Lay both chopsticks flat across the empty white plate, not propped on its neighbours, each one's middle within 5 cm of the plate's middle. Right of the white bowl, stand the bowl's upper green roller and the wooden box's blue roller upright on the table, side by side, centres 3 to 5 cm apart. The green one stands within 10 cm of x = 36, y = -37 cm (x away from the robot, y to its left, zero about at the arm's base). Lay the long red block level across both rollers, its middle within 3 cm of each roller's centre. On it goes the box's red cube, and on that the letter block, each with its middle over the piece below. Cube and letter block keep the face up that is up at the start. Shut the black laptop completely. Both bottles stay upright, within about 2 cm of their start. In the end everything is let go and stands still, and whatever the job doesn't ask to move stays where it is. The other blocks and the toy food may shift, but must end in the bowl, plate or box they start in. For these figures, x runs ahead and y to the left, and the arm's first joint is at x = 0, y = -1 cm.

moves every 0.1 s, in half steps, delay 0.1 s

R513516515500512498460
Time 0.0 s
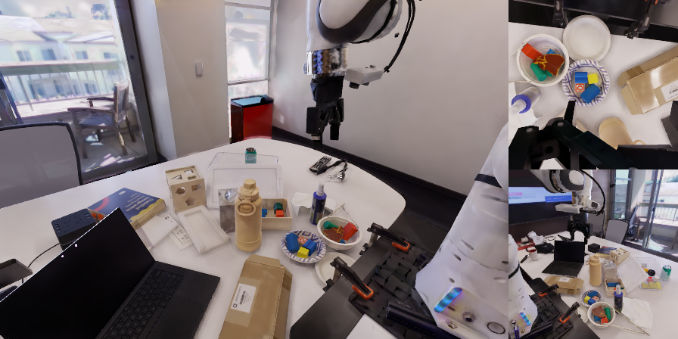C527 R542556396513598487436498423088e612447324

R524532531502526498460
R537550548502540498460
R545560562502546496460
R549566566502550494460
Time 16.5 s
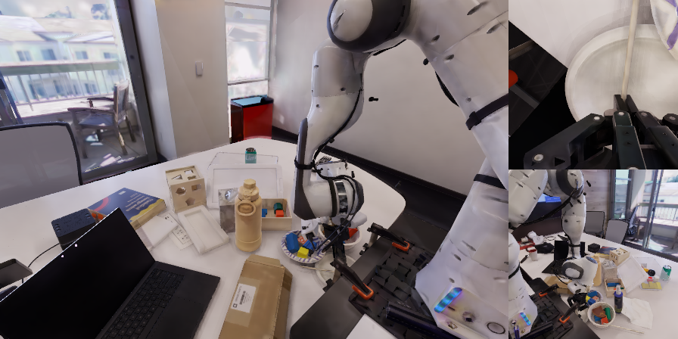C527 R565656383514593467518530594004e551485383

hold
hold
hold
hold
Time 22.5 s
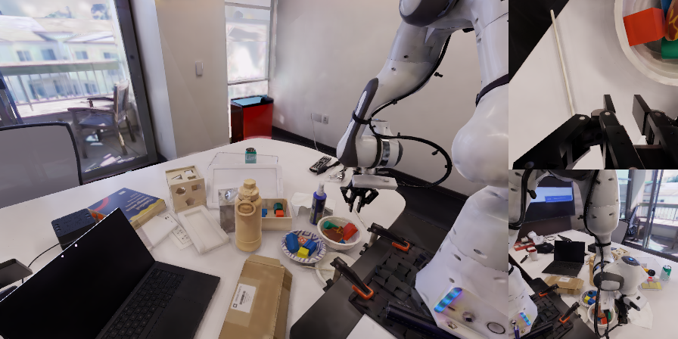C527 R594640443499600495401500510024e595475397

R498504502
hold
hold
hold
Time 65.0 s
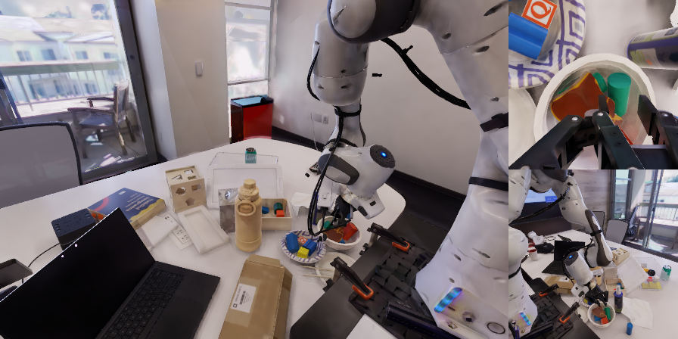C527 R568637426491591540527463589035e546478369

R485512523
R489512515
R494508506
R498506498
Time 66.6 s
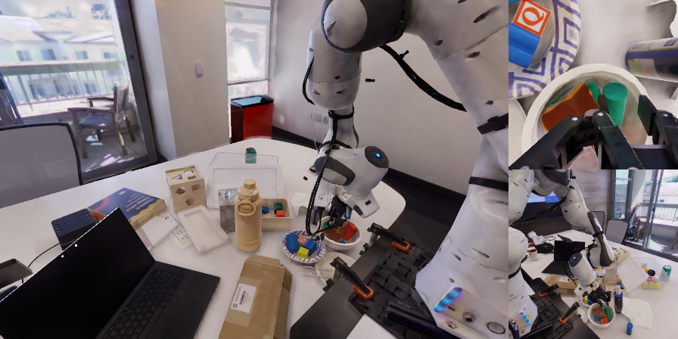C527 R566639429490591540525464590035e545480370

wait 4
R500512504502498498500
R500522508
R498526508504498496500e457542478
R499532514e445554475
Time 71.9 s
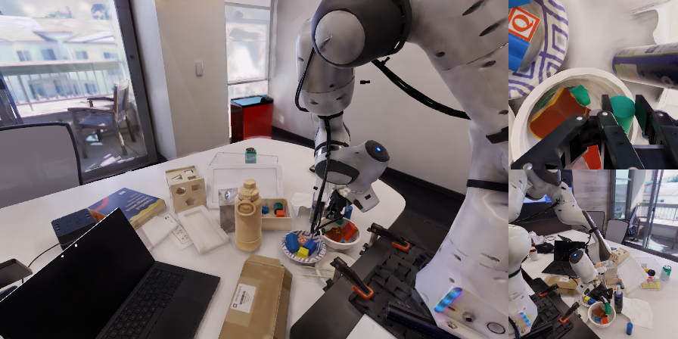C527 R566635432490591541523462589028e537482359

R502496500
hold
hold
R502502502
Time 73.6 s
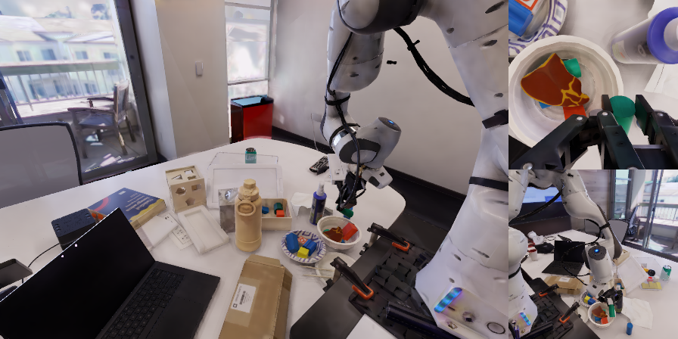C527 R577627437477596517511485598028e556472373

R544460532476466543490
R544478540478466543490
R544490548480466541490
R549504556480466541490
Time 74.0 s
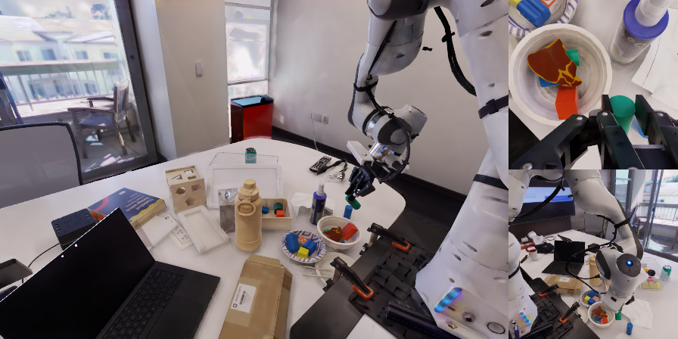C527 R585622441458591503498496600028e570469382

R555518557482464539490
R555532559482462541490
R553542559482462541490
R545550558482462543490e594646615
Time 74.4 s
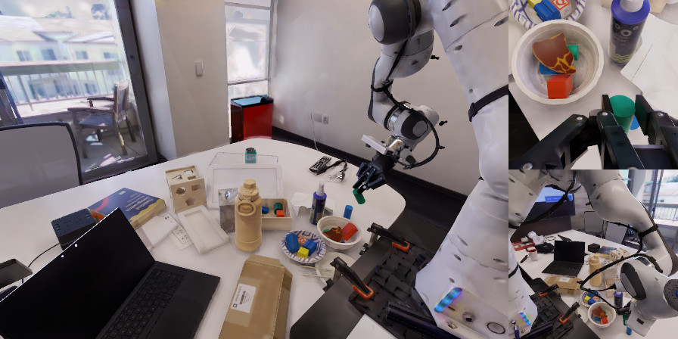C527 R595620449442581488483503598028e580478395

R539554554482462545490e607656605
R527558549482464549490
R518560545485466553490
R508566538487468555490
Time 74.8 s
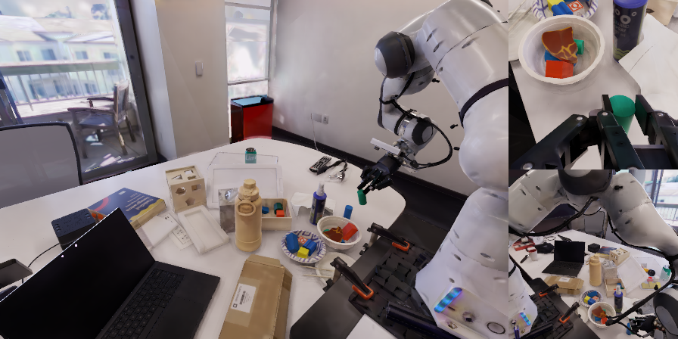C527 R602626455430566472467506594028e594496409

R500572532487470553490
R493558522490476541490
R489554517494480530490
R487544513497484522490
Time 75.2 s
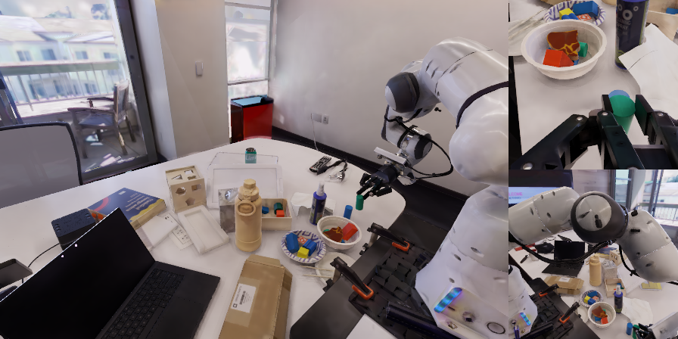C527 R605635458421548461457503590028e609518415

R483532511497486518490
R485522511497488516490
R484518507497492514490
R486516507497496512490
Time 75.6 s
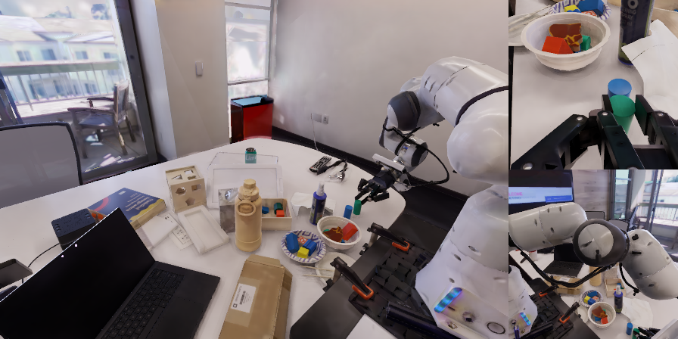C527 R604641459421544457452501588028e613529415

R486514503497496510490
R486514503497498510490
R484512503496498508490
R484508503496498508490
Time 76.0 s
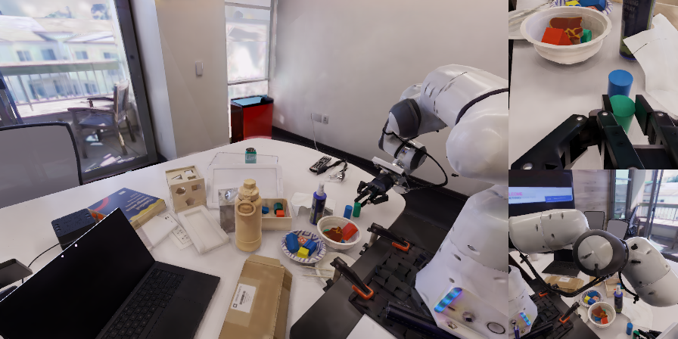C527 R605644460421543456452501588028e615533414

R482502503498498508490e520520495
R482502503498498508490e518518495
R482502503498500508490
R484502505498500506490
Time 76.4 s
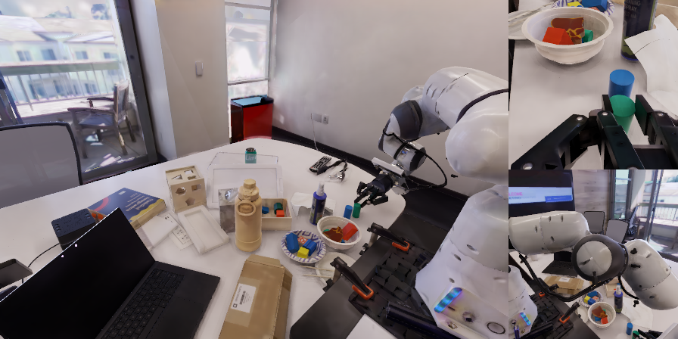C527 R605644459421542455451500587028e617535414

R486502505
R488502505
R490502503
R494502498
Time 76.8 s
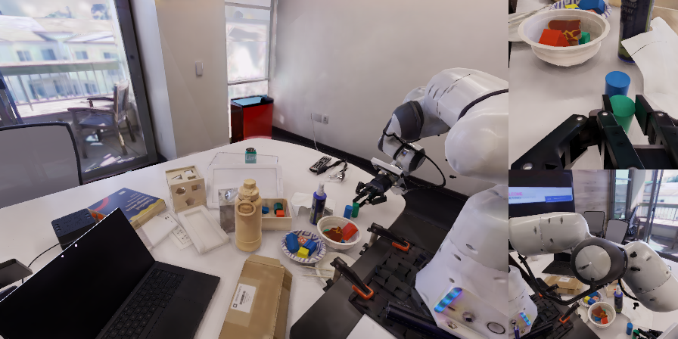C527 R603644460420540455451500587028e618536413

R498502496
R500502496
R500502496
R500502496
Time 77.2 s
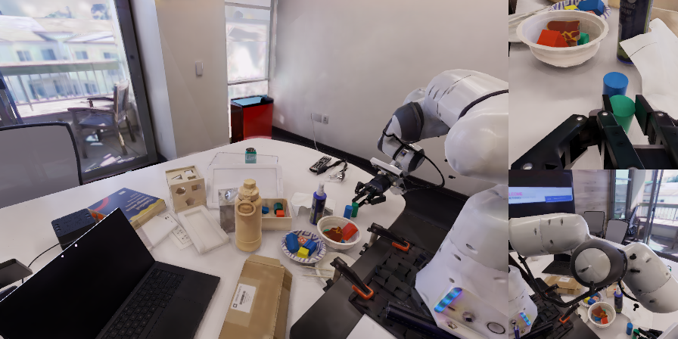C527 R603644460420540455451500587028e618537413

R500502496
hold
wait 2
R500502498500500500514
R500502498500500500513
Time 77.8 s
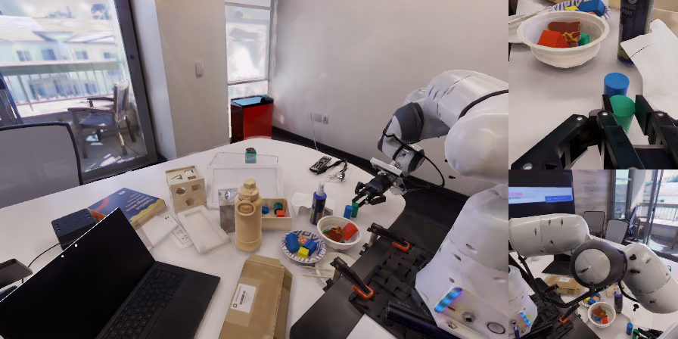C527 R603644460420539455451500587028e618537413

R500502498500500500513
R500500500500500500506
R500494506
R500490508
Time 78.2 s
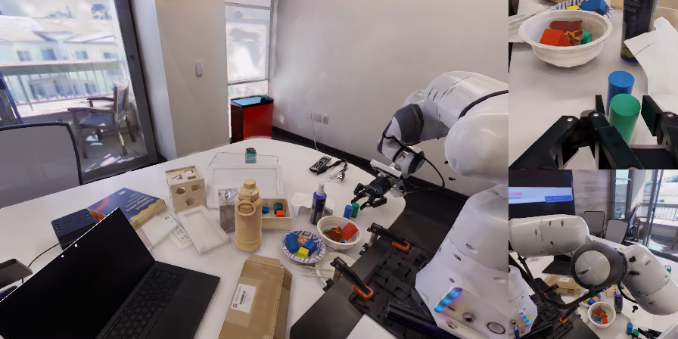C527 R603646459420539454451501587041e618538413

R500490508
R502492506
R502492504
R502494502
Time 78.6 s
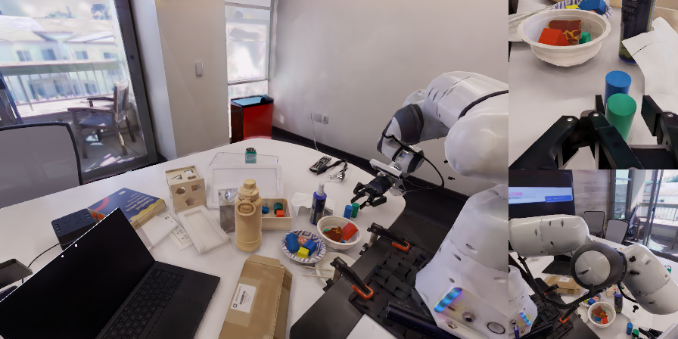C527 R603645460420539454450500587041e618538413

R502494500
R508470502500502498500
R512448503
R514428495499500484500
R511414483497496472500
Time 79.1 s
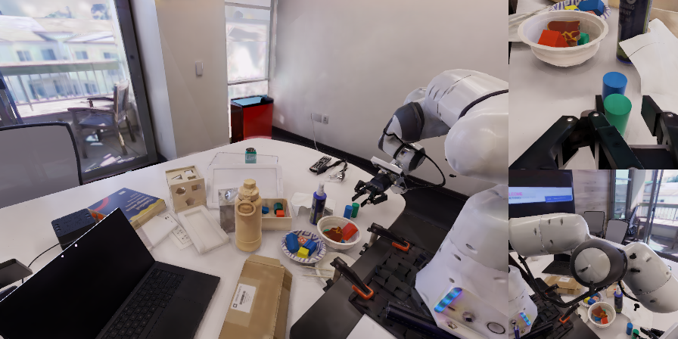C527 R605641462420541455451500587041e616533414

R500420466496496460500
R486432455499498450500
R473450437501502446500
R468462422503504446500
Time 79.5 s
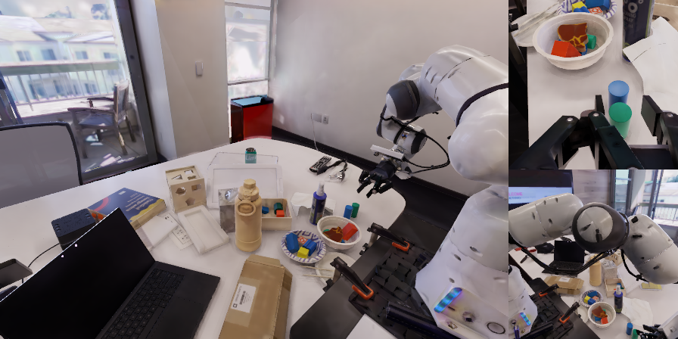C527 R607632461432557453450511586041e605516414

R465472410505508446500
R465476404507512448500
R465478402511514449500e390352420
R463478402513514449500e401360407
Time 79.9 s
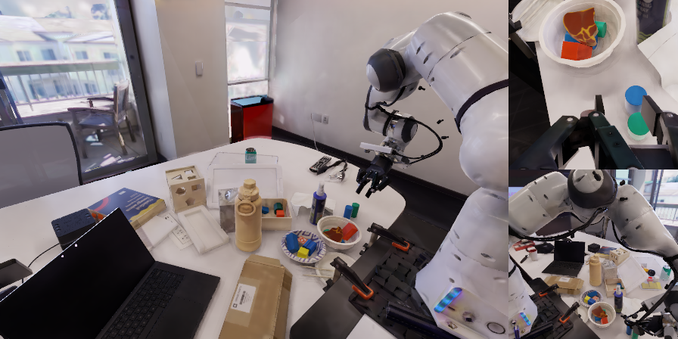C527 R602630452450575457458522588041e586497408

R459476404518516451500
R457474404520516453500
R453474406526518457500
R447476409530518460500
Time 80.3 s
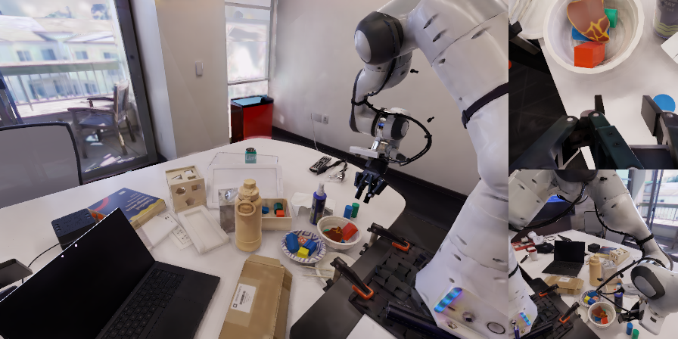C527 R597629442469589467470524592041e572483395

R443478411536520464500
R443480413538518466500
R448484419540516466500
R456488426538514468500
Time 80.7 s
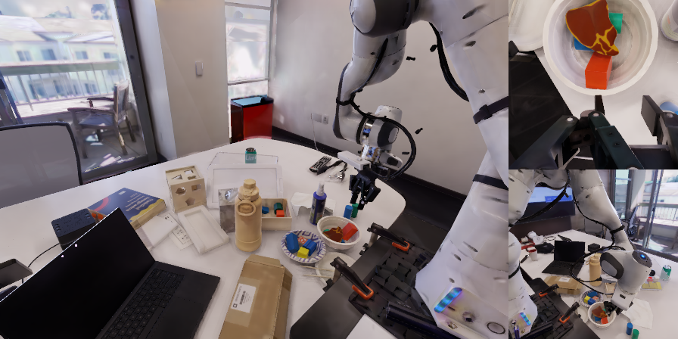C527 R589628433483597483480513597041e563473382

R471490445527510477500
R484500459527504475500
R493508476529500474500
R499510484525498477500
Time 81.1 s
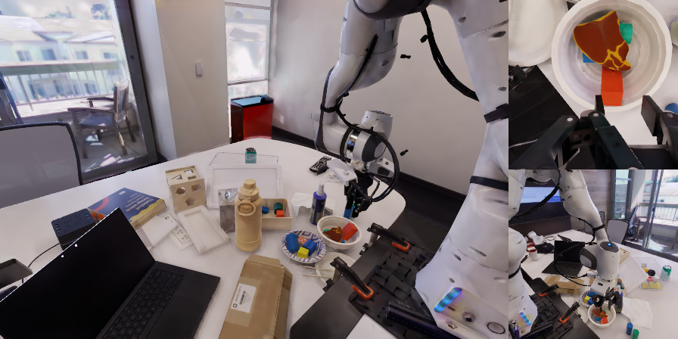C527 R582629425497600499485501599041e557469371

R505516488517496481500
R516520493511494483500
R520522501509494488500
R518524507507494488500
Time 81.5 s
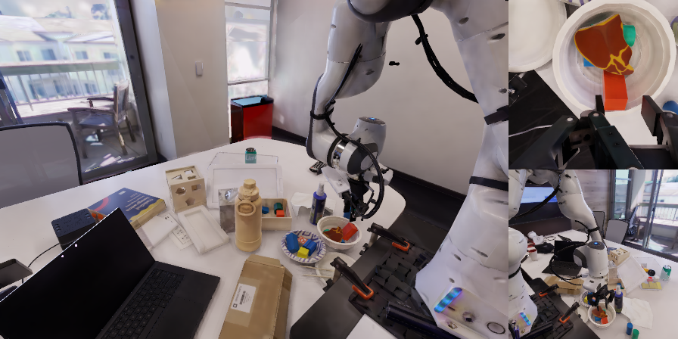C527 R581631422505600507486493599041e553472369

R516524509507494490500
R514524509507494488500
R514522509507494490500
R512516507505494490500
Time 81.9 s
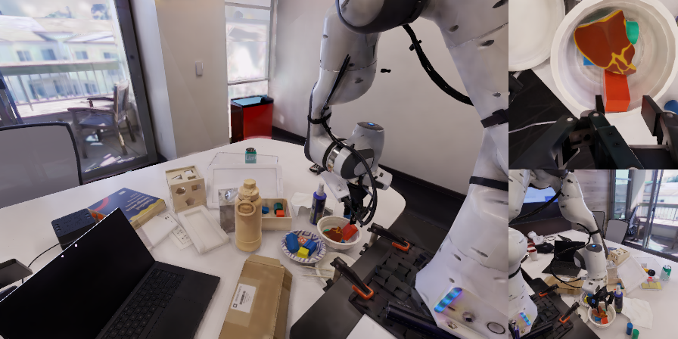C527 R581634422506599509485492599041e550475370

R512510507506494492500
R512506507504496492500
R512502505504496492500
R512502505504496494500
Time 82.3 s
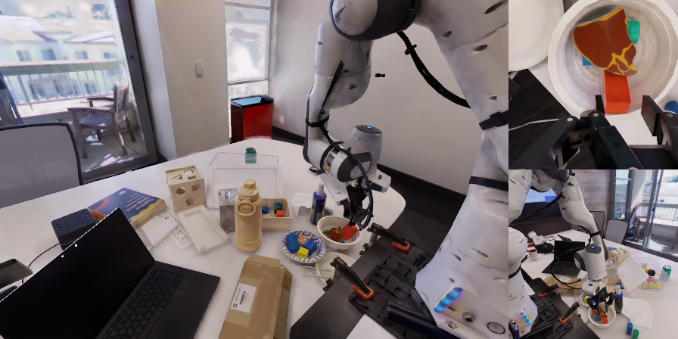C527 R581635423508599510484491598041e548477370

R510502503504496494500
R508502504502496496500
R506502502
R504502502
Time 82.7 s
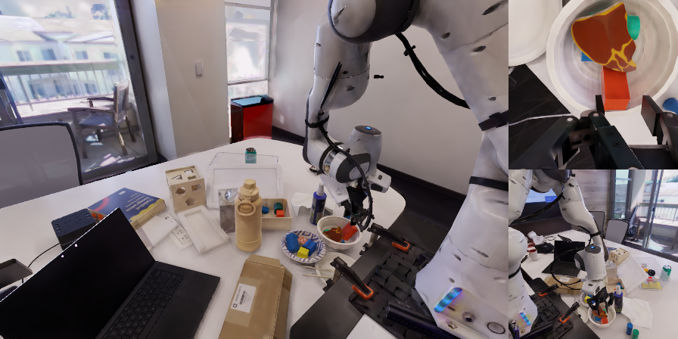C527 R582635423509599511483490598041e547478371

hold
hold
hold
hold
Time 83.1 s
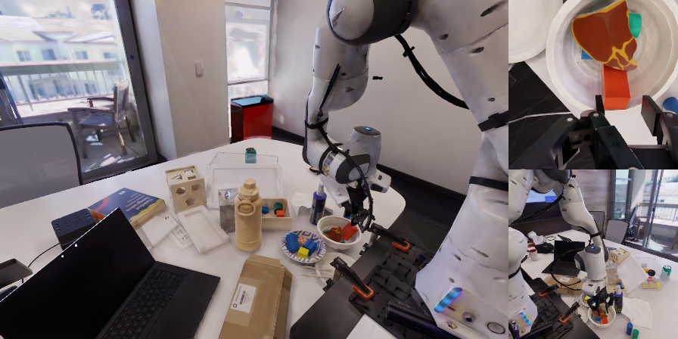C527 R583636423510599512482490598041e546479371

R500512502500504498500
R500526504500506496500
R502540504500506496500
R504548506498508496500
R506544506498506496500
R506540506
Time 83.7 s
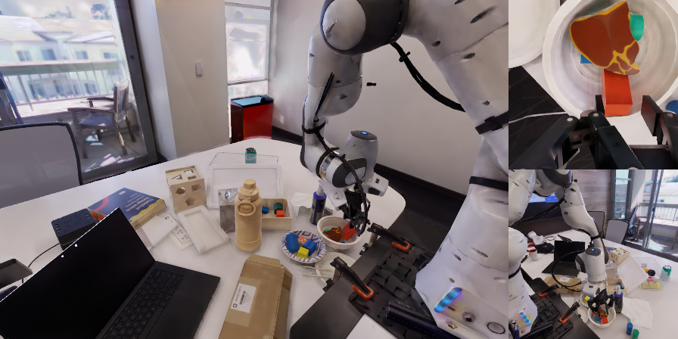C527 R583639424512599511483491598041e544482372

R504536506
R502532504
R500530504
R498528502
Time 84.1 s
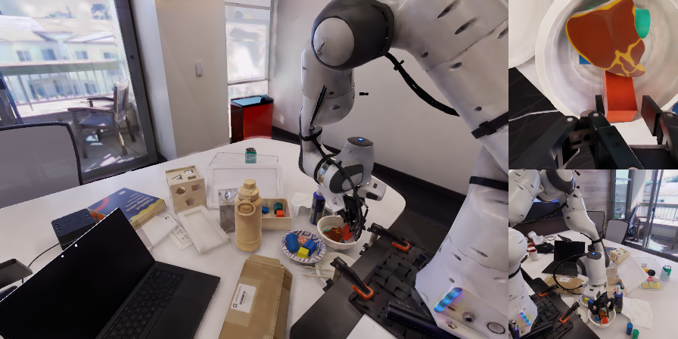C527 R584644424514598511485491598041e542488374

R498526502
R498526502
R498520502
R496514502
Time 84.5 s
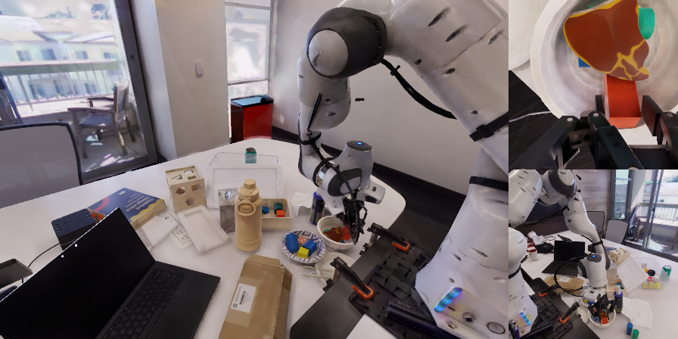C527 R584647425515598511485491598041e540491374

R496510500
R494506500
R494504498
R494504498
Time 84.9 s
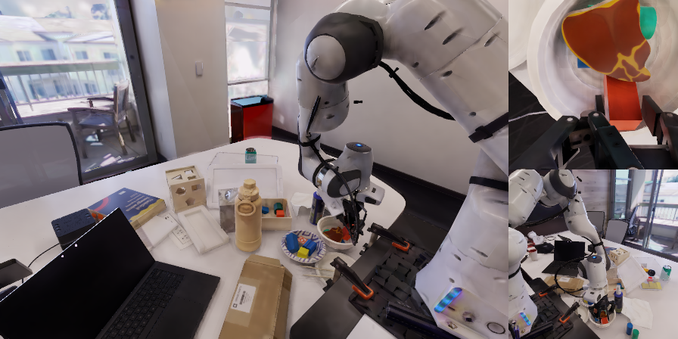C527 R584648425515598511485491598041e540492375

R496504500
hold
hold
hold
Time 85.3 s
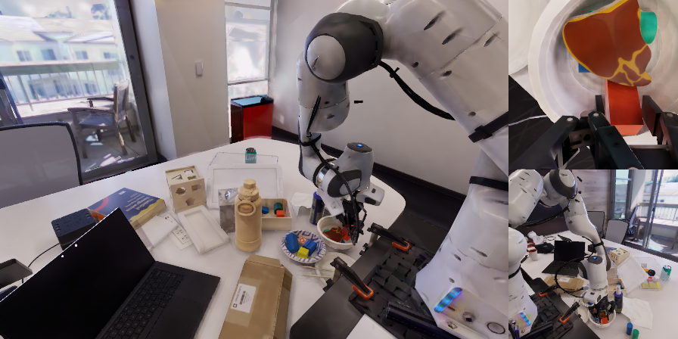C527 R584648425513599510485492599041e540492375

hold
hold
hold
R500498500500500500460
R500498500500500500460
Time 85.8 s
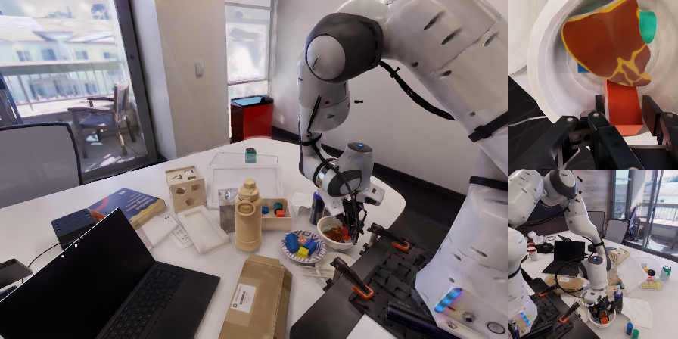C527 R584649425513599510485492599039e540492375

R500498500500500500462
R500498500500500500471
R500498500500500500471
R500498500500500500471
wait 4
R504486500
R506474502
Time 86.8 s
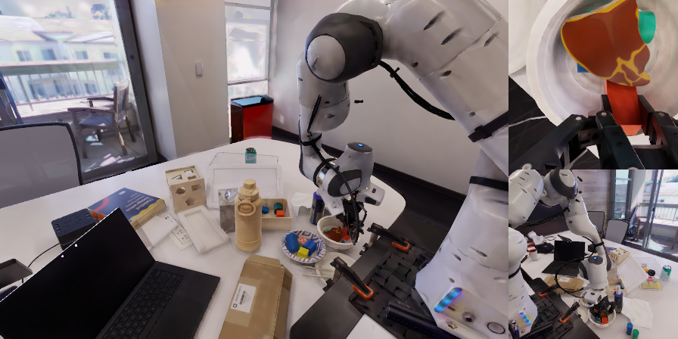C527 R584648425513599510485491599030e540491375

R508454504
R510434501
R510420499
R512414497
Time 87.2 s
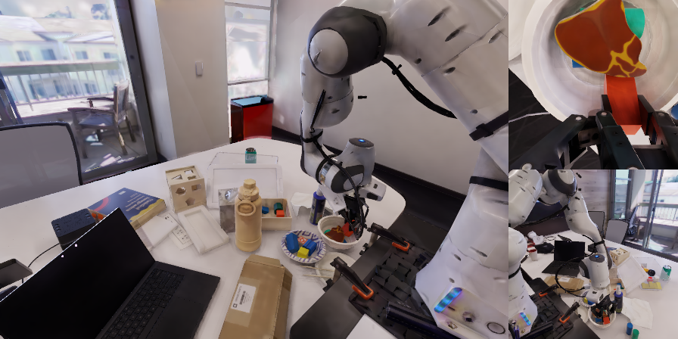C527 R586643427513599510483492598030e543487375

R506432492
R501452488
R499472488
R501482490
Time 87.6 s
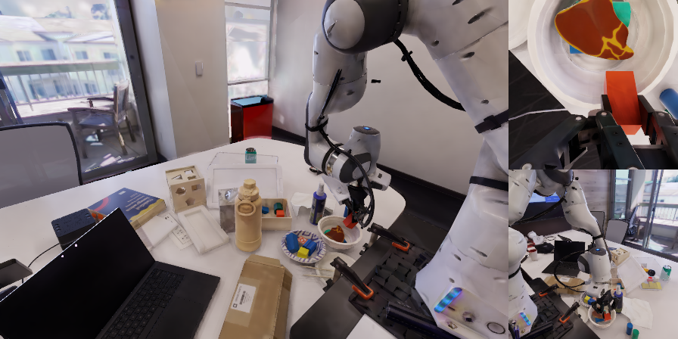C527 R586637427512599510484492598030e547481373

R504488492
R504490494
R502492496
R498494496
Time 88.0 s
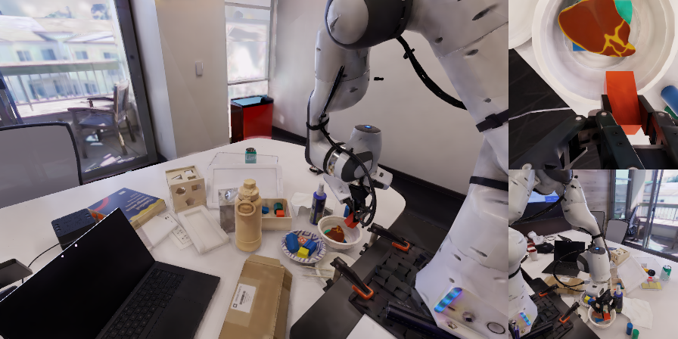C527 R587636427513599510485492598030e548479373

R496496496
R496498498
hold
hold
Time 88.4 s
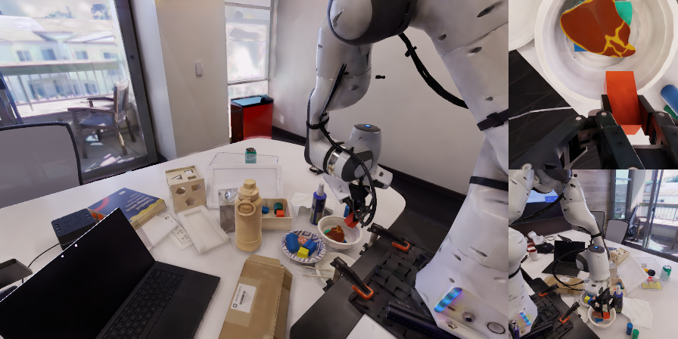C527 R586635426513599510485491599030e548478372

hold
hold
hold
hold
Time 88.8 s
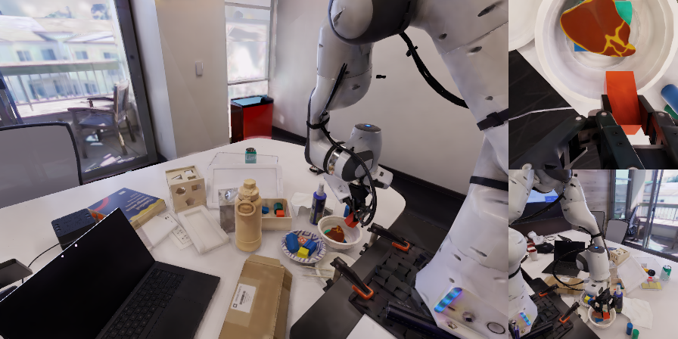C527 R587635426513599510486492599030e549478373

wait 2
R499494510497494510490
R499486520491490522490
R502478532484484537490
R506470542480482547490
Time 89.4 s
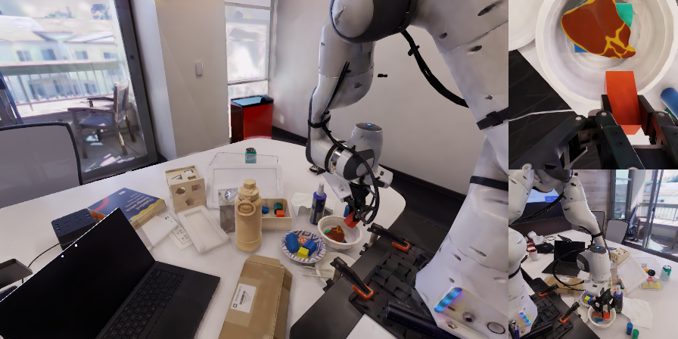C527 R586635427507600507482495598030e553476375

R513464549481484553490
R513464555481484553490
R513468557481484553490
R513474559481482551490
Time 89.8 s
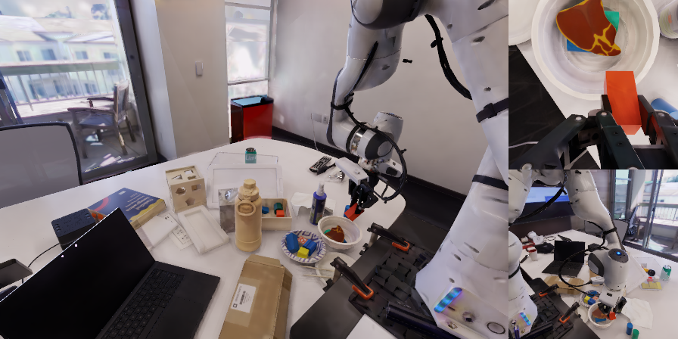C527 R589631433485599497476500597030e564472381

R517484561480482549490
R521492563478482549490
R527504565476484547490
R533516566474482545490
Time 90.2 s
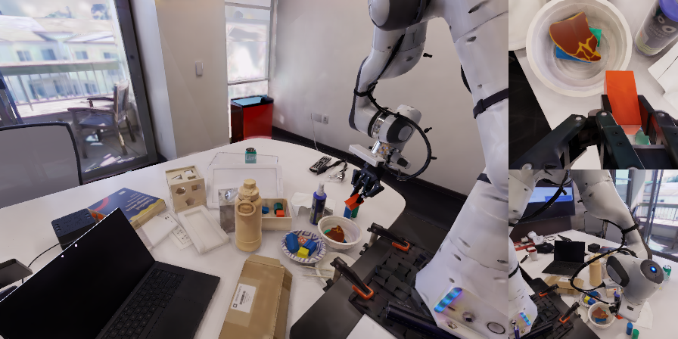C527 R592624443457589485469501595030e577474391

R533530564474480543490
R529542563474478543490
R523556559476476545490
R517564555478474543490
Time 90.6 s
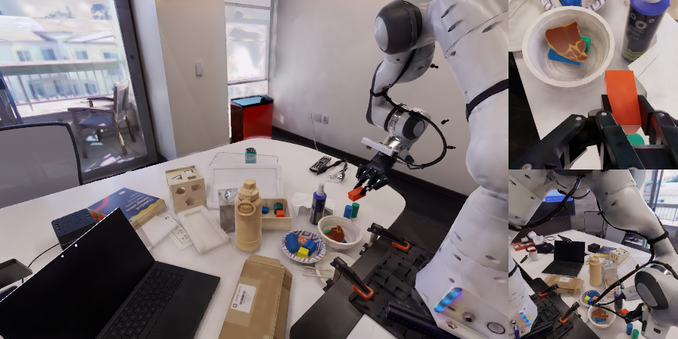C527 R598624452440576474462502592030e589485402

R510560540484478533490
R501564526487482525490
R493562514489484517490
R486556509491486514490
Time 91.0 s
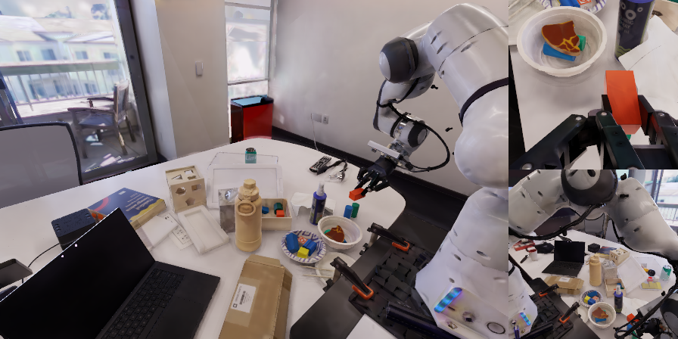C527 R601629457432566467457500590030e597498410

R486548503491486510490
R488542499492488508490
R490538495492490506490
R490536493494492506490
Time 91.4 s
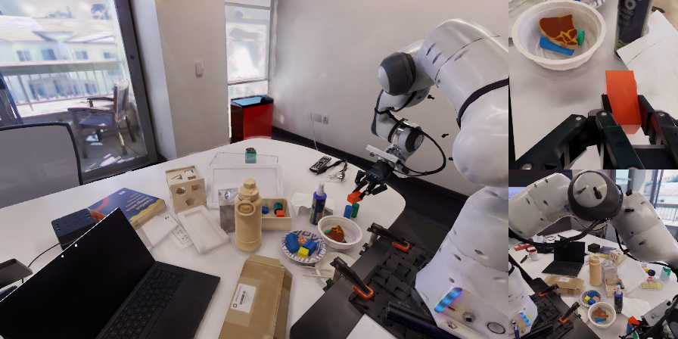C527 R601634459431564465454500589030e600506413

R488536491494494506490
R487538489494494506490
R485532489494494506490
R485528489494494504490
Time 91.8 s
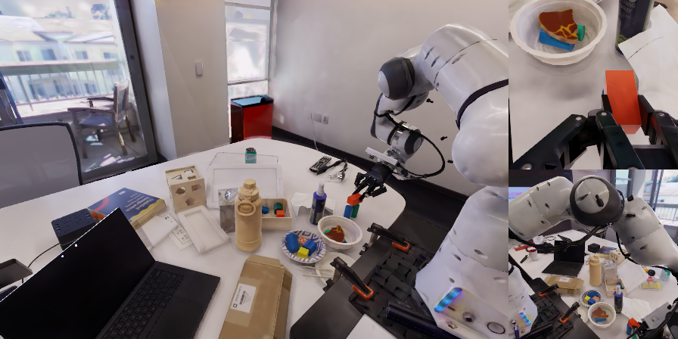C527 R601637459431563464453500589030e601508413

R486522491494494504490
R484520491494494504490
R484518491494494504490
R483518489494496504490
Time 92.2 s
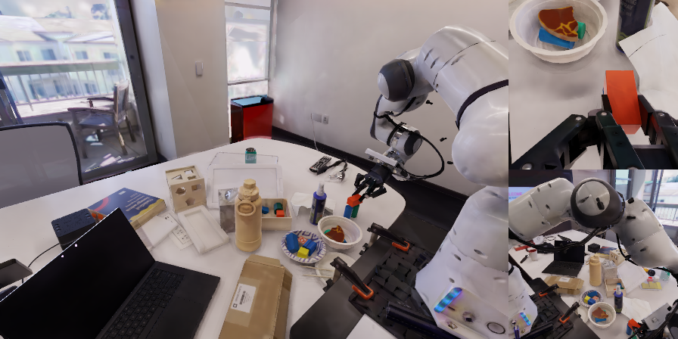C527 R601638459431563463453500588030e601510414

R487518489494496504490
R492514492
R496508498
hold
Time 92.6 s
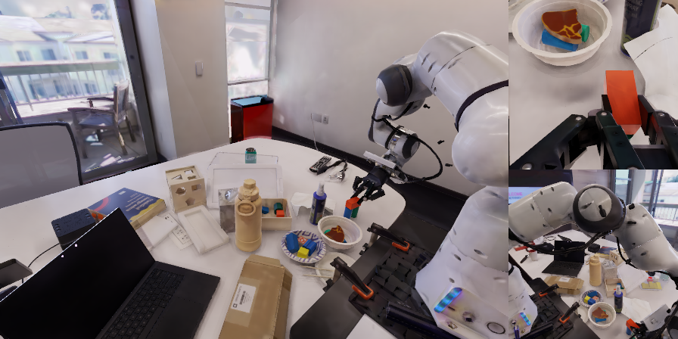C527 R599640458431560460451502587030e601512414

hold
hold
hold
hold
R500500500500502500514
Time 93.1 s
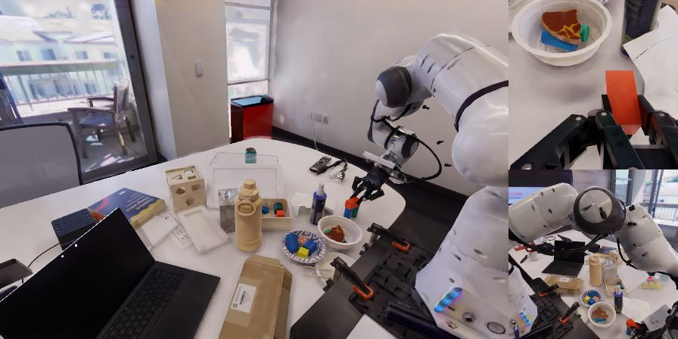C527 R599640458431560460451501587030e601513414

R500500500500502500512
R498500500500502500512
R498498498500500500505
hold
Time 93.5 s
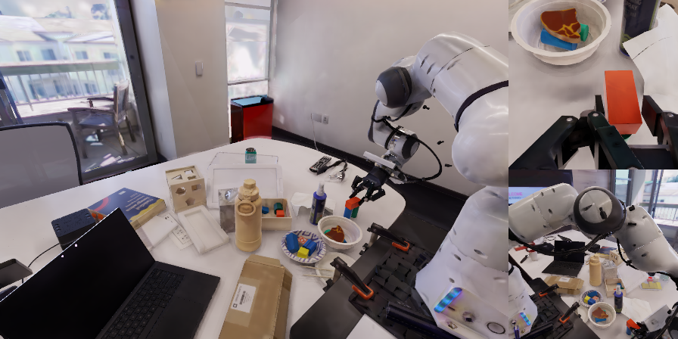C527 R600640458431560460451501587042e601513414

hold
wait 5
R506476504
R512454507
R499432514502494498500
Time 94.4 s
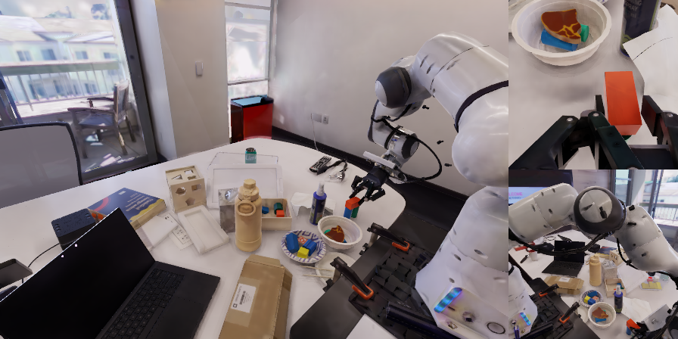C527 R600639458431560460451502587041e600513414

R481418519504490496500
R453422518506480492500
R434434511505474488500
R420452502505468482500
